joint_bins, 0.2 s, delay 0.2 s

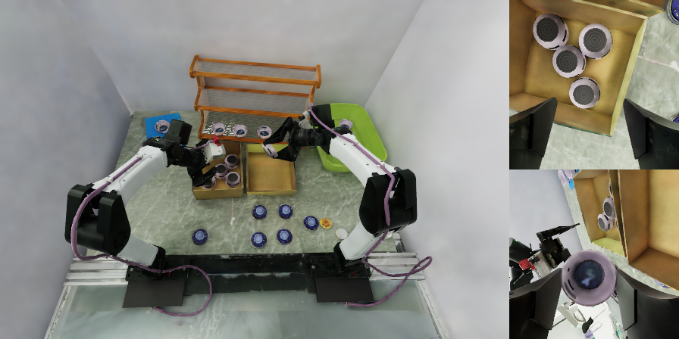R joints 13 97 74 -25 -43 56, 363 -79 205, 33 78 -54, -23 -48 -84, 64. L joints -16 89 65 -41 31 52, 316 153 126, 23 -59 -77, -96 -28 -7, 86. Camera -129 6 854, 53 -3 -85, -2 -100 2

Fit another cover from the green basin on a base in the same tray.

139 131 116 162 130 163 146 122 109 83 199 123 59 254
